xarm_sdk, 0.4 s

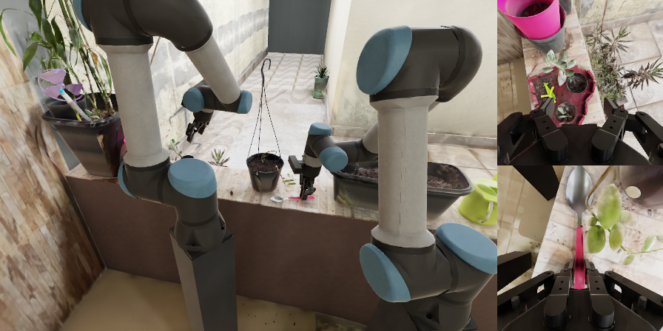R 373 48 24, -4 8 -100, 91 41 0, 14. L 423 533 191, 7 41 -91, 99 -15 0, 75. Camera -499 12 712, 80 25 -55, 29 -96 0
right.set_servo_cartesian([372.5, 47.7, 23.6, 180.0, -5.3, 114.3])
right.set_gripper_position(135)
left.set_servo_cartesian([423.1, 533.0, 191.3, 179.8, -24.8, 81.4])
left.set_gripper_position(747)

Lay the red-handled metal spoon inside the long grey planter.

right.set_servo_cartesian([369.3, 46.9, 43.6, 180.2, -5.3, 114.9])
right.set_gripper_position(0)
left.set_servo_cartesian([423.3, 533.0, 191.4, 179.8, -24.8, 81.4])
left.set_gripper_position(749)
